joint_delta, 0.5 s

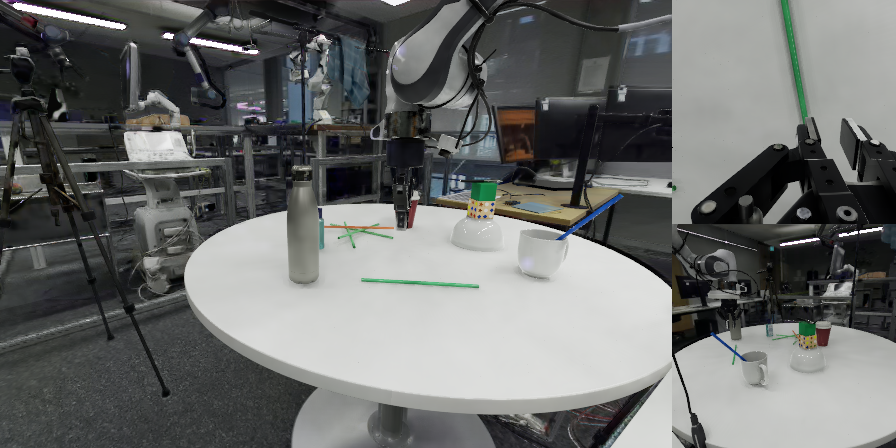R joints 24 18 -10 -119 9 135 -30, 558 153 140, -4 2 -100, -63 78 5, 23. Camera 85 620 312, 81 -52 -26, -54 -84 1

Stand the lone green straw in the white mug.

R494544510470487592391501
